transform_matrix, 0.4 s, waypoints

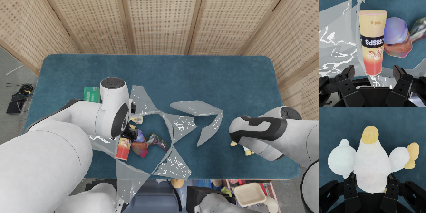R 336 -383 47, 0 0 -100, -99 -17 0, 49. L 259 184 120, -35 4 -93, -11 -99 0, 72. Camera 139 16 881, 35 2 -94, 8 -100 1
right matrix: 0.172 -0.985 0.001 0.336 -0.985 -0.172 0.000 -0.383 0.000 -0.001 -1.000 0.047; gripper: 0.049
left matrix: 0.929 -0.111 -0.353 0.259 -0.103 -0.994 0.041 0.184 -0.355 -0.002 -0.935 0.120; gripper: 0.072

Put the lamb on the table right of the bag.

right matrix: 0.176 -0.984 -0.001 0.335 -0.984 -0.176 -0.001 -0.384 0.001 0.001 -1.000 0.046; gripper: 0.085
left matrix: 0.925 -0.118 -0.360 0.230 -0.114 -0.993 0.034 0.188 -0.361 0.009 -0.932 0.040
